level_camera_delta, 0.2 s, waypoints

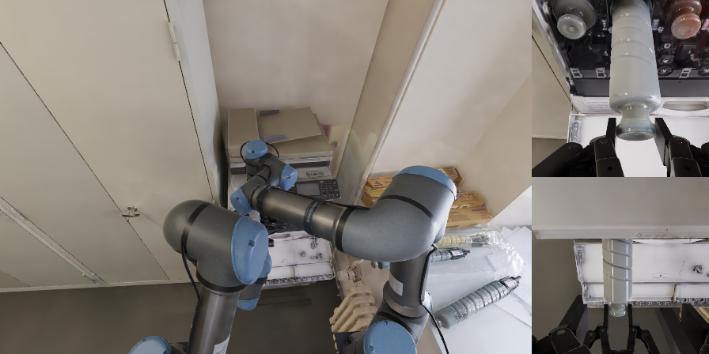R -33 824 625, 0 100 0, 99 0 10, 80. L -42 965 551, -7 71 70, 99 0 10, 35. Camera 983, 0 72 69, 100 0 0

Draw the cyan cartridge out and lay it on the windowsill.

R496513501500500500501 L502499484500500500465
